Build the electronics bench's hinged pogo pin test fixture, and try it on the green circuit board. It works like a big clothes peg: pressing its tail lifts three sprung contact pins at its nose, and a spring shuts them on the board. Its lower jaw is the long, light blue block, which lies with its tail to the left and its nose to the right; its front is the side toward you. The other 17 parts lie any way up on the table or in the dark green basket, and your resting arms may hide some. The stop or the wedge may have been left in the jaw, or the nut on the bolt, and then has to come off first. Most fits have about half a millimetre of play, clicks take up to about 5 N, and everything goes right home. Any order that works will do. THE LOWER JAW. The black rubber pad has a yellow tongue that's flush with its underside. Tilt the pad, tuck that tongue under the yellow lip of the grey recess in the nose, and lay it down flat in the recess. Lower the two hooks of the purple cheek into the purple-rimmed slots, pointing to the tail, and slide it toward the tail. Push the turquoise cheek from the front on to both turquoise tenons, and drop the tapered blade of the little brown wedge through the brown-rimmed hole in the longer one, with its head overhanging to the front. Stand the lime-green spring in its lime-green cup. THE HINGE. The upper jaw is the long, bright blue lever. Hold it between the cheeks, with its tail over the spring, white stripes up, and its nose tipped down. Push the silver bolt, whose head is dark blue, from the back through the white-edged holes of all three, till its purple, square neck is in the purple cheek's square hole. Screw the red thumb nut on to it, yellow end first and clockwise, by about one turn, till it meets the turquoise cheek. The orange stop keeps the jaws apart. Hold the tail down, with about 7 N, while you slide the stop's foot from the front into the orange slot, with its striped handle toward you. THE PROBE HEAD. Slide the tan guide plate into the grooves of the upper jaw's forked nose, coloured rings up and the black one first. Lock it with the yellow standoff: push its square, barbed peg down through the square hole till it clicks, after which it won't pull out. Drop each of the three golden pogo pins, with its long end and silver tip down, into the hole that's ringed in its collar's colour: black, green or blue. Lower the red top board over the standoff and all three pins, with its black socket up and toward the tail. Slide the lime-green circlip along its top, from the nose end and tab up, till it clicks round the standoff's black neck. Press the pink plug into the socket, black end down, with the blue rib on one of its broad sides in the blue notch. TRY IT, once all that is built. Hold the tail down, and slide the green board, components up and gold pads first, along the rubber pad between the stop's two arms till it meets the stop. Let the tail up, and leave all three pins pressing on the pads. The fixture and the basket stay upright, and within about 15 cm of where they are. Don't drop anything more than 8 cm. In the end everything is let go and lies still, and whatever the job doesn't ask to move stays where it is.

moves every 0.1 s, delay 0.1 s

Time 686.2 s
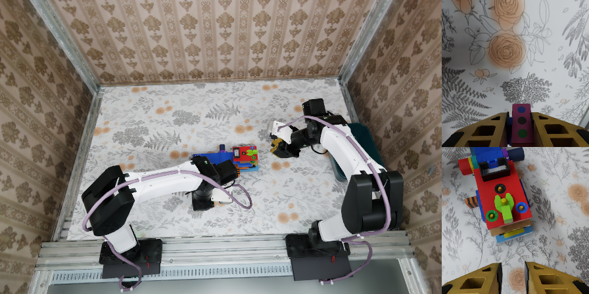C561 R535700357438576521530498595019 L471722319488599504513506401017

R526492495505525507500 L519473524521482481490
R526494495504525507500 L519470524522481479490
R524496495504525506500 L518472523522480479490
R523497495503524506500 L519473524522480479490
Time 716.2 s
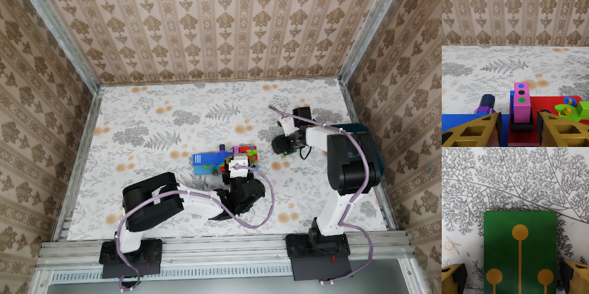C561 R552735382483590541593501538074 L501704354496517599600496505029

R505471509523501506500
R508470509524502506500
R510470508524502506500
R509471507523502505500
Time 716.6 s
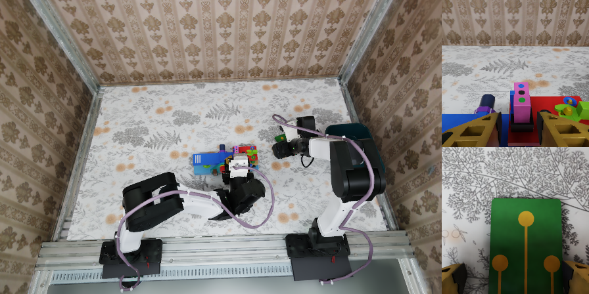C561 R553735378478583551592501538074 L501704354496517599600496505029

R509472507522502505500
R509475506520503504500
R509478505517503504500
R509479505514503503500
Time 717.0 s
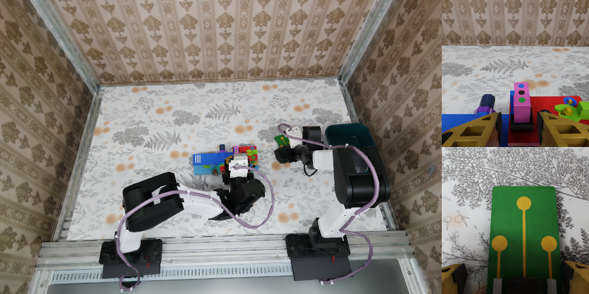C561 R554735375475577559593501538074 L501704354496517599600496505029

R508480505512503503500
R509482503510503502500
R509482503511503502500
R508481504511503503500
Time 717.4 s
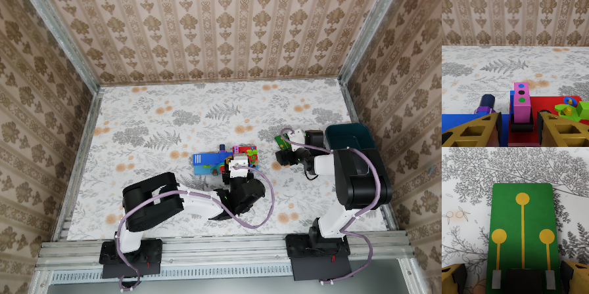C561 R555735374474573563593501538074 L501704354496517599600496505029

R508483503510503502500
R508485501508504502500
R509487500507504502500
R508487501506504502500
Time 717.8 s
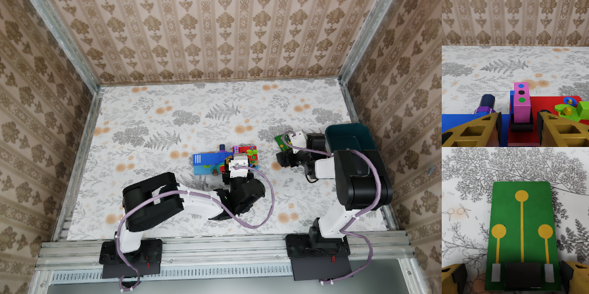C561 R555735373473570566593500538074 L501704354496517599600496505029

R508486502505504502500
R508487503505504501500
R507487503505504501500
R507487503505504501500
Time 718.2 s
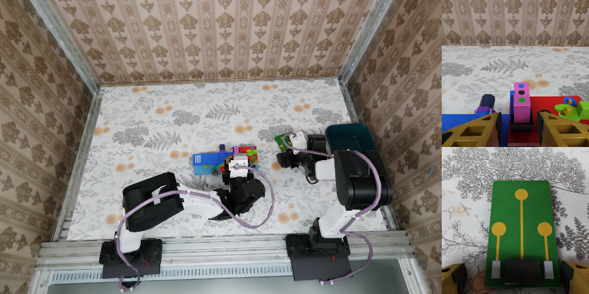C561 R555735373473570566593500538074 L501704354496517599600496505029

R508486503504504501500
R507487504504503501500
R504488506504502501500
R501493504
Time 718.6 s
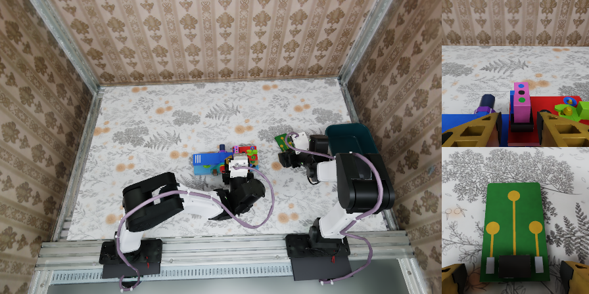C561 R557733373474568569594500535074 L501704354496517599600496505029

R500496503
R500496503
R500496503
R500497502
R500497502
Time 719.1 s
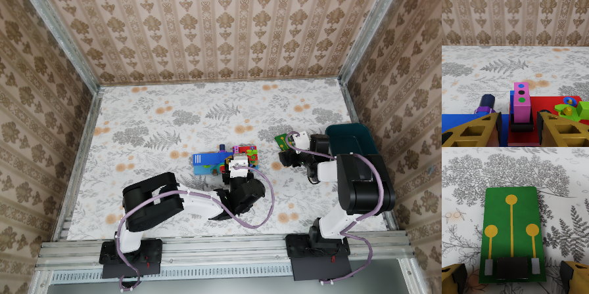C561 R557732374474568569594500535074 L501704354496517599600496505029

R499498502
R499498502
R499498502
R499498502
R500498502
R500498502
R500499502
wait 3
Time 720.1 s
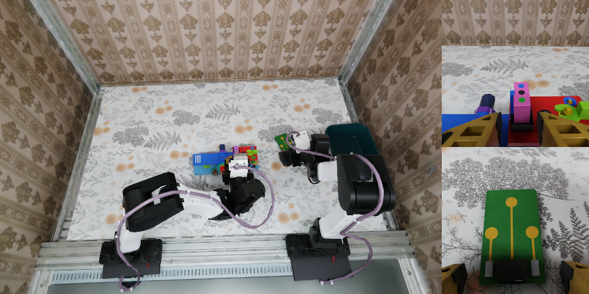C561 R557732374474567570594500535074 L501704354496517599600496505029

hold
R499499504502500500494
R499497507505500500494
R498500505504500500500
R497507501
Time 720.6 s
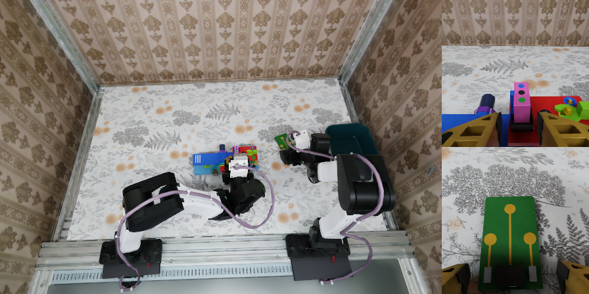C561 R557729376474563573594498535068 L501704354496517599600496505029

R497513496498499501500
R496518493496499501500
R496521491494499501500
R496521491494500501500
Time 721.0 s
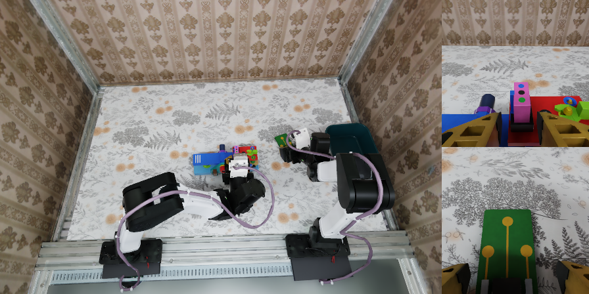C561 R557729377474561574594498535068 L501704354496517599600496505029

R496521490494500501500
R497519490495500501500
R498518490495500500500
R497517490494500500500
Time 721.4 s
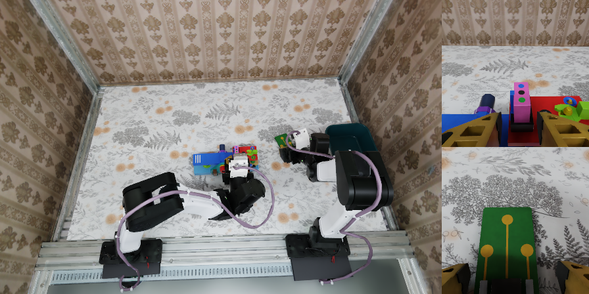C561 R557730377473561574594498535068 L501704354496517599600496505029

R497517490494500500500
R498517490494500500500
R498517490494500500500
R498515490495500500500
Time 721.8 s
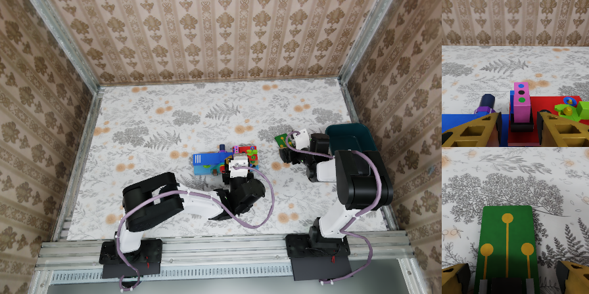C561 R557732376473563573594499535068 L501704354496517599600496505029

R499510493496500500500
R499505497
R499502499
R499502499
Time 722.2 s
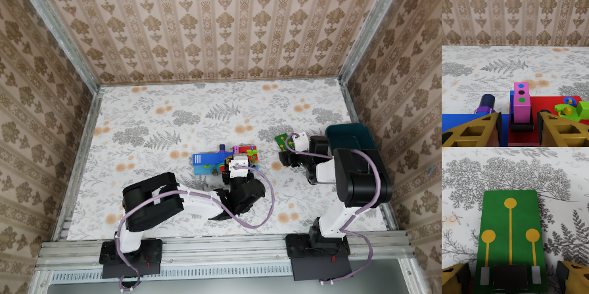C561 R557734375473565571594500535068 L501704354496517599600496505029

hold
hold
hold
R501501500500500500472
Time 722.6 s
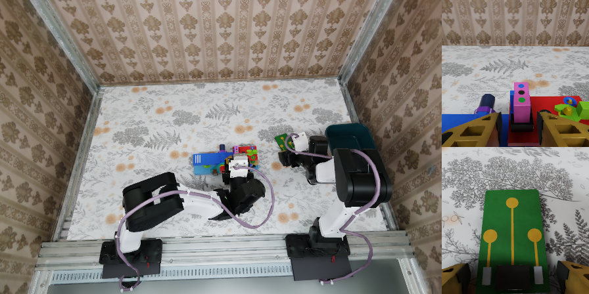C561 R557734375473565571594500535068 L501704354496517599600496505029

R501501500500500500472
R501501500500500500485
R501501500500500500488
R501501500500500500488
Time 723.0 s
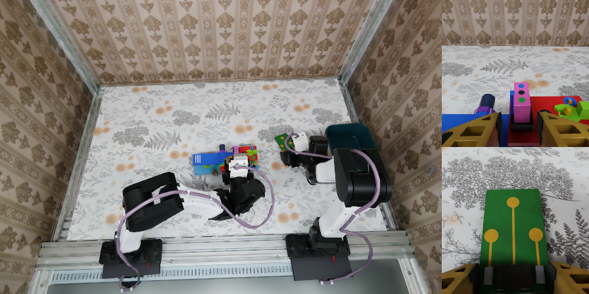C561 R557734375473565571594500535053 L501704354496517599600496505029

R501500500500500500488
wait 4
R493499491496494502490 L499505490498501504500
R487496482492488503490 L498510479496502507500
R484493478491481504490 L499511474492506509472
R484490476491476504490 L499509475489509508472
R488487478494474503490 L494502483485511506490
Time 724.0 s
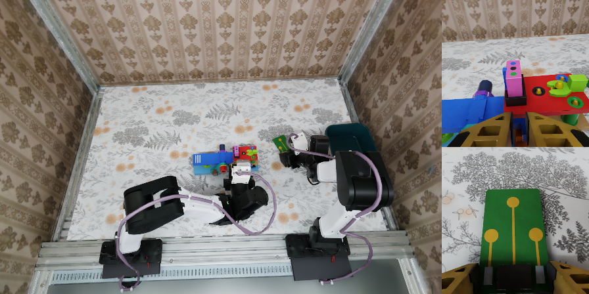C561 R555733372465568564589504545053 L503709347501523597600505498000

R489485479496472503490 L490496488483513505500
R489482480498471503490 L484494489481515505500
R490479481499470503490 L480498490480516507500
R490477482501470503490 L477503492479517510500
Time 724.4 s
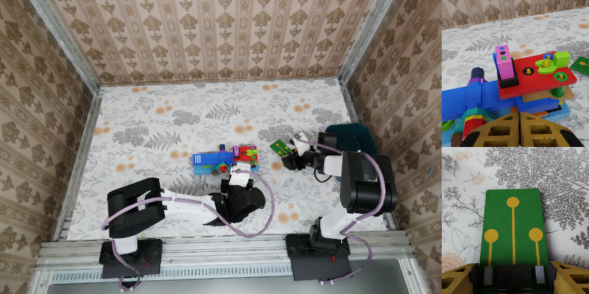C561 R554732367451571550577508564053 L502708343514538591598505483000

R490475483502470503490 L475504495479517511500
R491477484503470503490 L473505495479519512500
R491479484502470503490 L472505495480520512500
R491483485502472503490 L471504495480520512500
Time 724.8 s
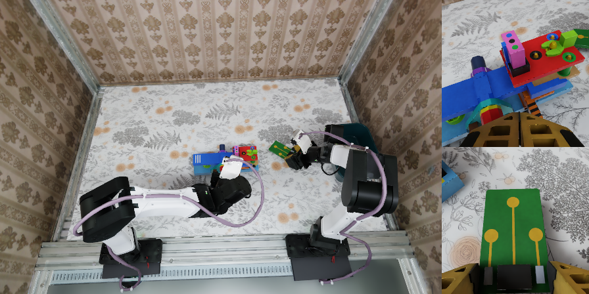C561 R554726366440571538558505581053 L496708343524557579594507467000

R491484485501473503490 L471504495480521511500
R491485485501475503490 L470504496480521511500
R492486486501477504490 L470503496480521510500
R492487488501479504490 L472502496480521510500
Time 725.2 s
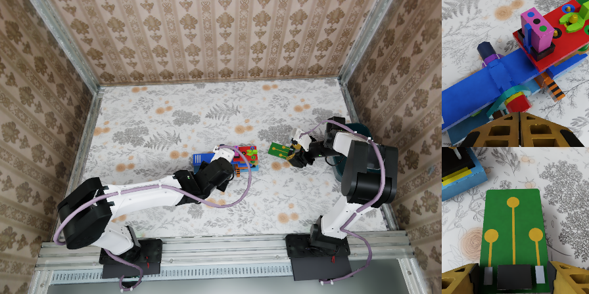C561 R553724366435572525537502593053 L486710345528573562587507452000

R491487489501481505490 L475497497481521508500
R491487490501483505490 L477491500482521506500
R490487489500485505490 L477491500482520505500
R489488488499486505490 L477494501483520506500
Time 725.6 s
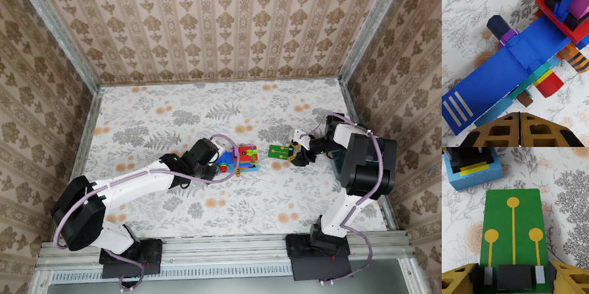C561 R552724365432572516522500597053 L478710349529585544579504439000

R489488488498487505490 L478499502483519507500
R490489489498488505490 L480505502483518507500
R489489489497488505490 L481507501483517507500
R488490488497488505490 L484506499485516506500
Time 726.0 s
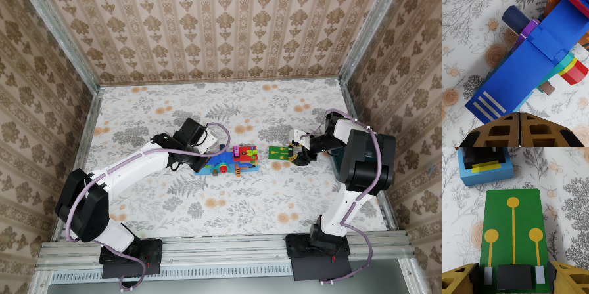C561 R552723365431572510513499599053 L471710353528592528571500429000

R488490488497488505490 L486505500486515505500
R489490488497489504490 L489505498487513504500
R489490489497489504490 L490504497488512503500
R489492494499490503490 L491504495489510503500
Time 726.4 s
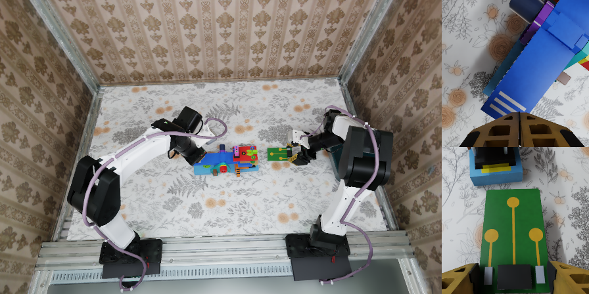C561 R551723365430571504503498600053 L468712357526595516563496422000

R489494499500491503490 L492503494490509502500
R487496496498493503490 L494503497492507501500
R485498492497495503490 L496502501494506500500
R484498490496497503490 L496504499494505500500
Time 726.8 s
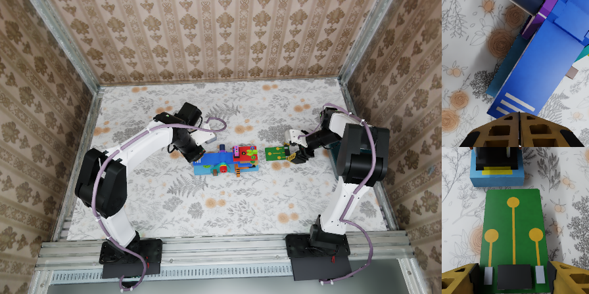C561 R548724366430571501497496600053 L467714358524597510558494419000

R485498491496498503490 L496506497494504500500
R487499491496499503490 L495507493493503500500
R489499491495500503490 L496506493493502500500
R489500489495500503490 L496503493494502499500
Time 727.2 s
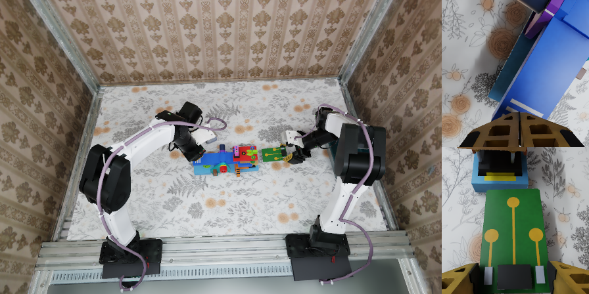C561 R546725366430571500495495600053 L467716359523597507556493417000

R488500488494500503490 L496501493495501499500
R487501487494500503490 L497499494496501499500
R489499489494500503490 L497498494496501499500
R492497490494501503490 L497498494496501499500
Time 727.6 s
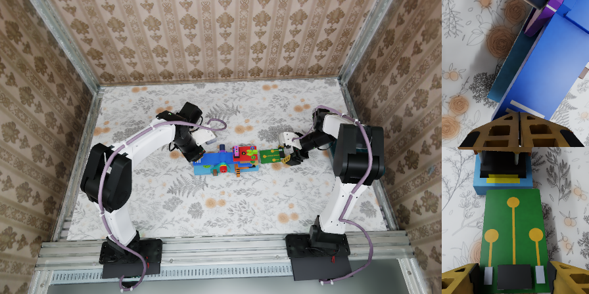C561 R544726365430571499494496600053 L467717359523597506555492417000

R494496491495501503490 L497498494496501499500
R494496491495501503490 L497498494496501499500
R494496491495501503490 L498498496497500499500
R494495491495501503490 L499498497
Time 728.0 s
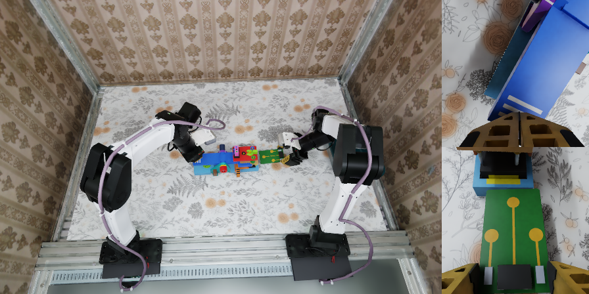C561 R544726365430571499494496600053 L466717358524597503555489417000

R494495491495500503490 L500499499
R495495492496500503490
R496495494497500503490
R497495495498500503490
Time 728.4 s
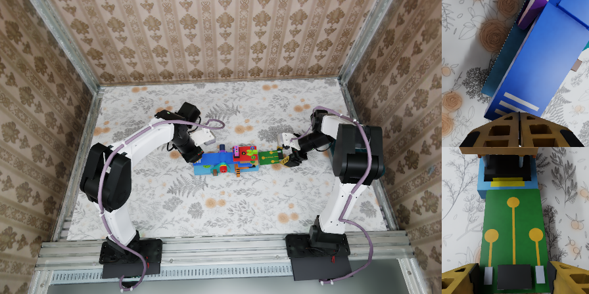C561 R543726363429571497494499600053 L466717357524597502555488417000

R498496497
R499497499
hold
hold
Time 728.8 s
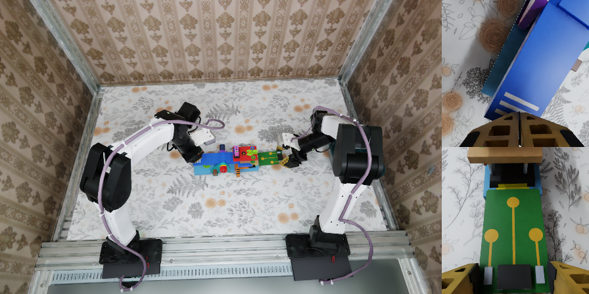C561 R542725362428569495495501600053 L466717357524597502555488417000

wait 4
L501503502
L501508503502500500500
L498516500500500502500
L494524496498500504500
L493525495497500504500
L491528492496500506500
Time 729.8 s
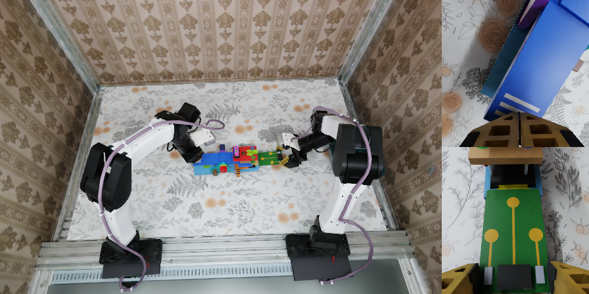C561 R542725362428569495495501600053 L466718357524597501555488417000

L489527491495500507500
L487530489494500508500
L486531488494500508500
L485531488494500509500
